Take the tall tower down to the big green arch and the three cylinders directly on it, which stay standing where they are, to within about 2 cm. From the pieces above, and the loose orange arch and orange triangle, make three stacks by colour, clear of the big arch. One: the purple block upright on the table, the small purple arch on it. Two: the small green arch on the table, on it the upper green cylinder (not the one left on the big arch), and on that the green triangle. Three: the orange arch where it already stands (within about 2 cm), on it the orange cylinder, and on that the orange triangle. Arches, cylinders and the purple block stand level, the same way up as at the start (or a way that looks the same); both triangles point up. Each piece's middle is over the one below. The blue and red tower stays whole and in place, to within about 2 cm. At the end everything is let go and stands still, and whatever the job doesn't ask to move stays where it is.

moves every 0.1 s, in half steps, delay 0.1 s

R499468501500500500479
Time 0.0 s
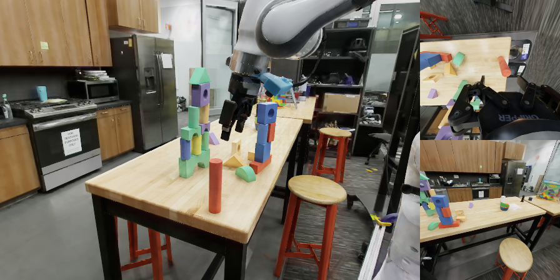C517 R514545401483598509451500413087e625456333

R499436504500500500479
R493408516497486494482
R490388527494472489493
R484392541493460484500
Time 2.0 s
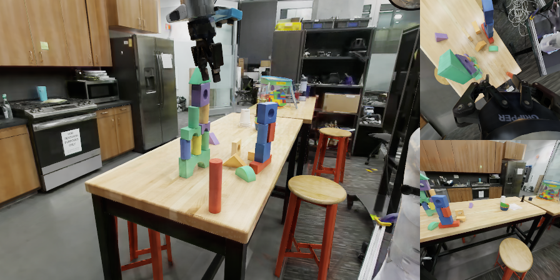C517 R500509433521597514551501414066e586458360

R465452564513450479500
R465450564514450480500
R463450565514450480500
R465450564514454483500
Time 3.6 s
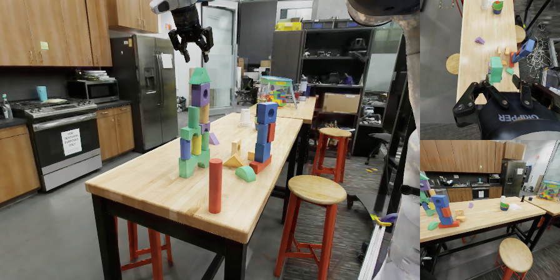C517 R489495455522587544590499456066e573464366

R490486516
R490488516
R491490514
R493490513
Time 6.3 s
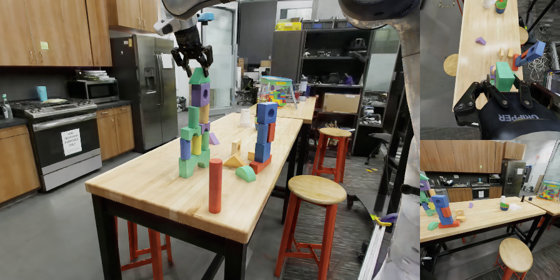C517 R489507464523587544591497458052e573465369

R511502494503502506460
R510502496503502506460
R510504496503502506464
R510506493501502501464
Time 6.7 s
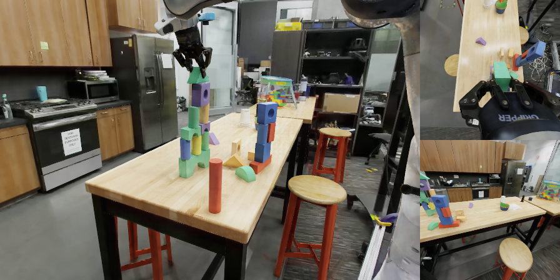C517 R490507464522587545590499457037e574465368

R510510493500502500464
R504496493
R500480494
R489462477
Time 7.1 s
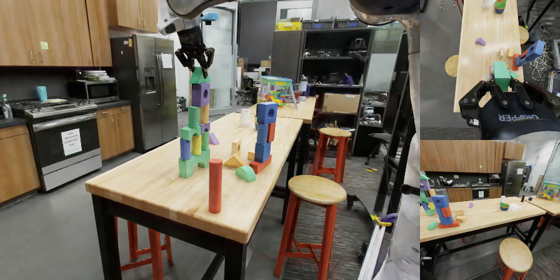C517 R491506463522587545590500457037e576463367

R482448459
R475454435499506499490
R469464418497512497490
R466476415499514496490
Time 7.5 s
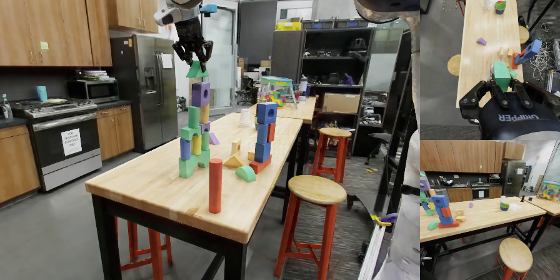C517 R489501457520587546590502456037e576462365

R465496414499518496490
R465510416499520496490
R469514432499518496490
R470532439499520496490
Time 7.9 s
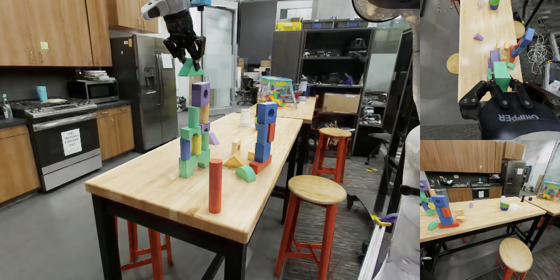C517 R485501443523587544587502450037e574462362

R470548445499522496490
R472560446499524496490
R475576449497524494490
R479584450497526494490
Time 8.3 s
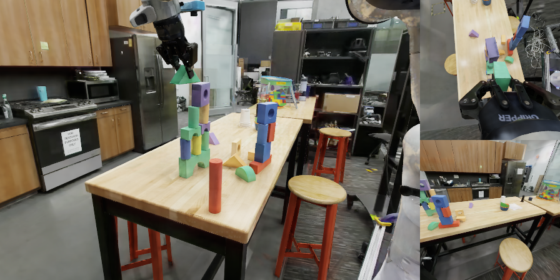C517 R481507434527587542581503442037e572463361

R482590453496526496490
R487566465496520496490
R489568469494520497490
R486572472494522500490
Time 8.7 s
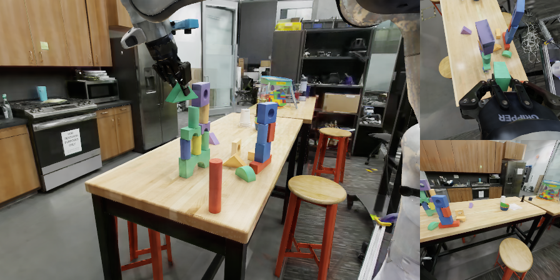C517 R479519429532586540574503433037e569465361

R485586470494524500490
R483568477494518500490
R480574480496518499490
R480580480496520501490
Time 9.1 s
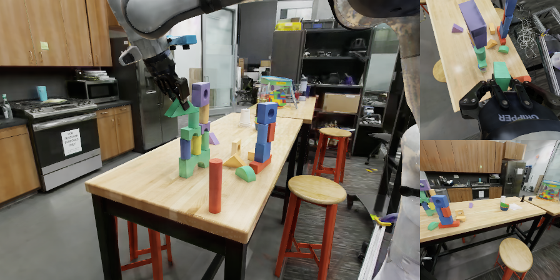C517 R479529425536586535567502426037e566466361

R479592479496522501490
R482572484496516501490
R482576487497518500490
R482582487496520501490
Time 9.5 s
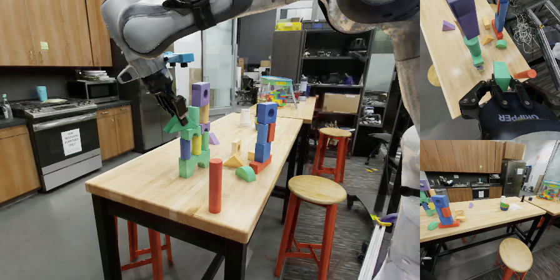C517 R478540423539586532560502420037e564468362

R482594484496522501490
R484574490496516501490
R486578494497518500490
R484582496496518501490
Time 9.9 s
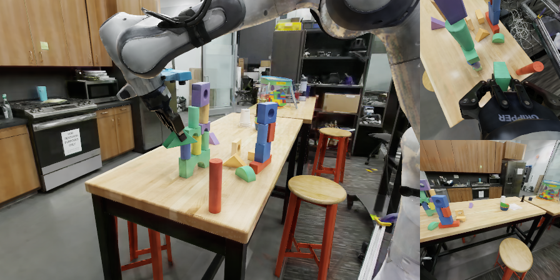C517 R478551421541586529553503415037e561471363

R486592494496522501490
R486572497494516500490
R486578497494516500490
R484584499496516501490
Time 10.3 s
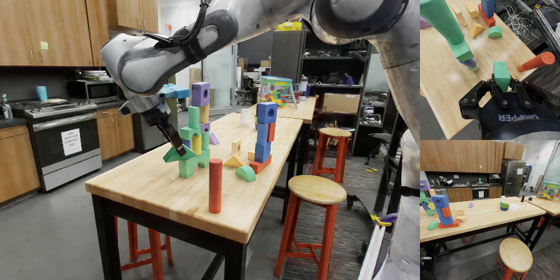C517 R478562420543587525545503411037e558473364

R484592499496518501490
R487576499497514500490
R486570500496512499490
R486562500496510501490
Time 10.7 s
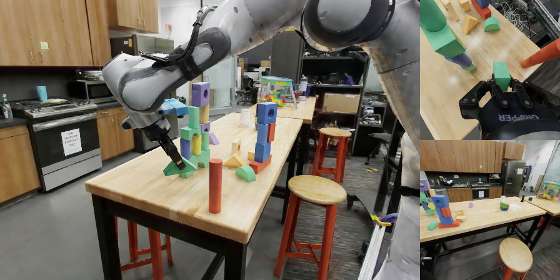C517 R478573420545587522539503408037e555477366

R486558500496510501490
R487554501496508501490
R489548500494508500490
R489536500494506500490
